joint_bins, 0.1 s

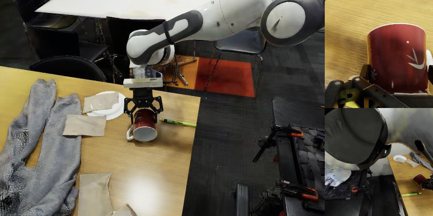R joints -29 75 22 -56 9 106 49, 669 -71 49, -19 59 -78, 95 30 -1, 88. Camera 471 423 683, 17 -67 -72, -97 -25 0

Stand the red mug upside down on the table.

128 128 128 128 128 127 128 243
